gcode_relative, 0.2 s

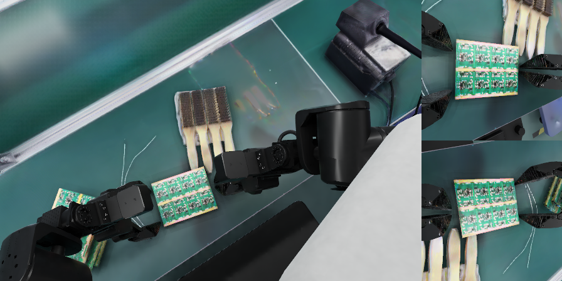R 297 -18 14, 25 47 -85, 93 -37 7, 5. L 329 132 9, -6 -50 -86, -97 24 -7, 62. Camera 172 82 859, 25 -16 -96, -54 -84 0

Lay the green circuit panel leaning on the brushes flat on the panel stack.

T1 G91 G1 X0.7 Y5.5 Z0.1
T2 G91 G1 X-1.5 Y-6.2 Z-0.1 A0.0 B0.0 C0.0 S63.6
